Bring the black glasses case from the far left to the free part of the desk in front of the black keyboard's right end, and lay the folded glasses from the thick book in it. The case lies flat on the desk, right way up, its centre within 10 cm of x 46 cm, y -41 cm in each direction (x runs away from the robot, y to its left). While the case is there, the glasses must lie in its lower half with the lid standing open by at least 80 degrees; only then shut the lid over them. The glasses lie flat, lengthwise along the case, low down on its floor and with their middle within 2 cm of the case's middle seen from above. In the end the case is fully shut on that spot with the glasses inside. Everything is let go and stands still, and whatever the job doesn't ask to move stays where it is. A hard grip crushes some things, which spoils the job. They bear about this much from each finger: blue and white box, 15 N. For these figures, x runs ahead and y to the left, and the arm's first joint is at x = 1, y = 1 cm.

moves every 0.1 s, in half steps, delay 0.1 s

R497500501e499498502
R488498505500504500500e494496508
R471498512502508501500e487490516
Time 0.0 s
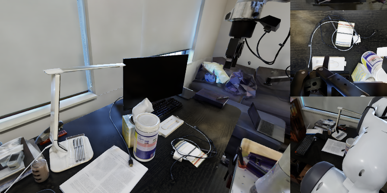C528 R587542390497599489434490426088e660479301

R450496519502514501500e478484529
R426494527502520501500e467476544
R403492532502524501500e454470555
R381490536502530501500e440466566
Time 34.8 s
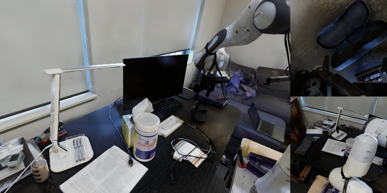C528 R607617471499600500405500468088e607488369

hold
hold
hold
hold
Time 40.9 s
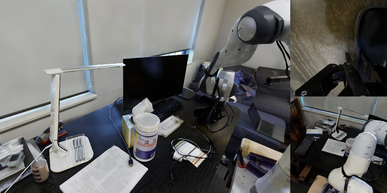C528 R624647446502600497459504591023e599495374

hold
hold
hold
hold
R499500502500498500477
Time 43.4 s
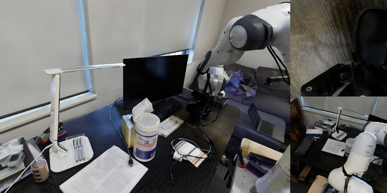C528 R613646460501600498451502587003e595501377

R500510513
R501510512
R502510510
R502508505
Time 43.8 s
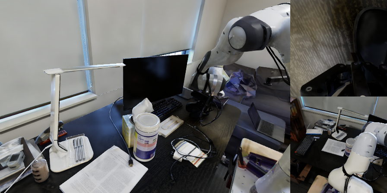C528 R613646461501600498451502587003e595501378

R501506503
hold
R500502500500500500514
R500502500500500500514
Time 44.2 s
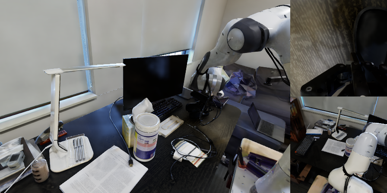C528 R613647462502600497452504588003e595502379

R500458500500500500514
R501414498
R498374499502500501540
R490344497501500503540
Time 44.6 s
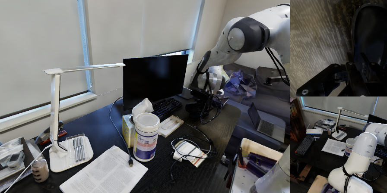C528 R614643464503600497452504588018e596501377

R474342512504500506540
R461350523504502509540
R468398515504502509540
R479442503502500505540
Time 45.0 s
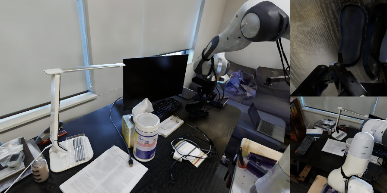C528 R611622469502600500452501588053e599492370

R490478488499500502530
R496496482497500501521
R496498482497500501511
R496498482
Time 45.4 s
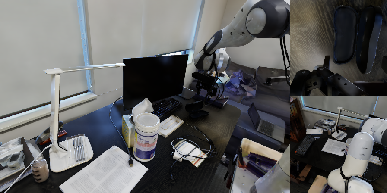C528 R610617471500600501452500588087e601490368

R496498485
R497498487
R498498490
R499498493
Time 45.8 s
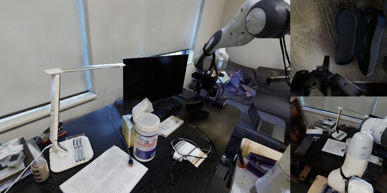C528 R610617469501600500452501588088e600490368

R498496495
R496496498
R496496500
R497496501
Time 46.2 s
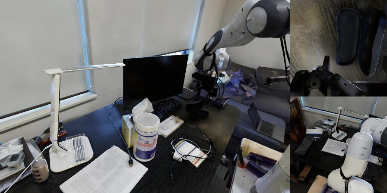C528 R610617469501600499452501588088e601489367

hold
hold
hold
hold
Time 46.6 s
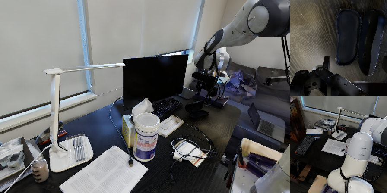C528 R609617468500600500453500588088e601489367

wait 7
R512502511500502500500e496506507
R546498537502508501500e495520524
R602494574504516500500e493542550
R661486615507522499500e492570581
R710478647510524498500e496602610
R661486620506516496500e495590594
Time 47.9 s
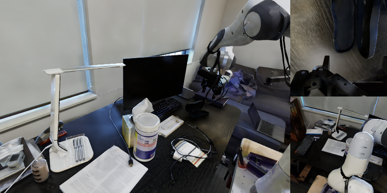C528 R623614477498600504462496592088e601492371

R668486628507510495500e501612604
R664486637508504493500e511632611
R675484649511496492500e524656620
R672492648510486489500e542672620
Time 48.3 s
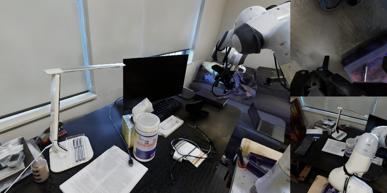C528 R650608493497599511471488595088e604504384

R643512633506476488500e557676609
R601534611502468487500e559666591
R560550586497466487500e555646568
R529554562493470487500e543614549
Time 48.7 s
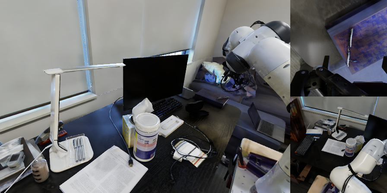C528 R671605510497598519465481592088e610521396

R511544539492480489500e529580531
R502530523493486492500
R500516513494490495500
R500510509495492497500
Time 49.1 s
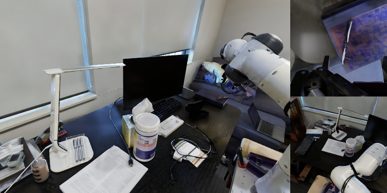C528 R674610515499598517457484589088e613532401

R504506506496494498500
R504508506496496498500
R504510504
R503510504
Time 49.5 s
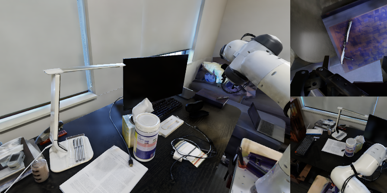C528 R674610516499599517455485588088e614533401

R501508503
hold
hold
R498496499
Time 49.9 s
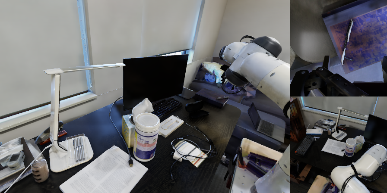C528 R674612516500599515454486588088e615535402

R498494499
R498496499
hold
hold
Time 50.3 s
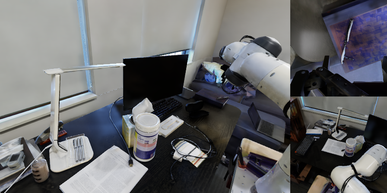C528 R674611516500599516454486588088e615535402

hold
hold
hold
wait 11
R490530497500500500460
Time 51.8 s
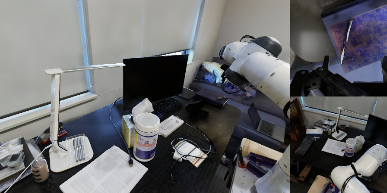C528 R674611517500599516454486588088e615535402

R481558497500502500460
R476574499500502500460
R479586505502504496464
R488588510503504495474
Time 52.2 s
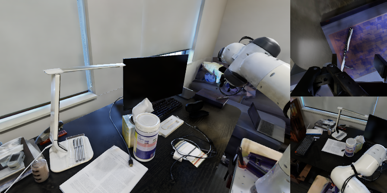C528 R670617515497599514455486588060e613536402

R499580511504504493484
R507570513504502493495
R515558514504502493500
R516546517504502493500
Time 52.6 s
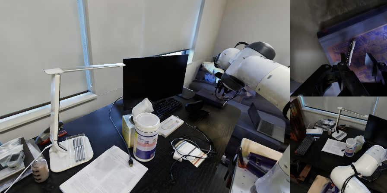C528 R666628515497599514456486589039e612540402

R518532518504500493500
R517528520504500493500
R516528522504500493500
R518530522504500493500
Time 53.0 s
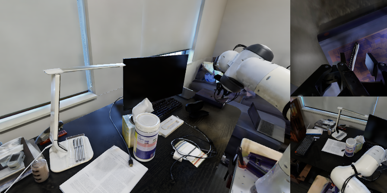C528 R666632515497599514457487589040e612542402

R518532522504500493500
R520534523505500494500
R520534523505500494500
R520528522505500494500
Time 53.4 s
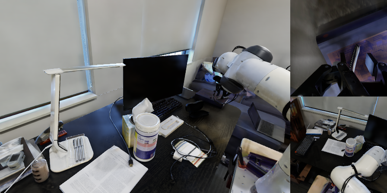C528 R666635515498599514457487589040e612544403

R520522522503498495500
R519516521503498495500
R519512521503498495500
R518512518503500495500
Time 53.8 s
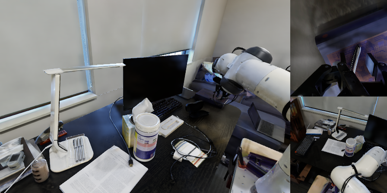C528 R666636516498599514457486589040e613545403

R516514517503500495500
R515514514
R512510511
R508506506
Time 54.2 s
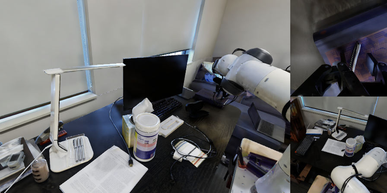C528 R668637517499599515456486589040e614546403

R503500504
R501496503
R500494500
R501494498
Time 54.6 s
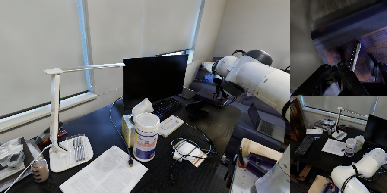C528 R668638518500599515456486589040e615548404

R502496496
R500498496
R498500495
R498500495
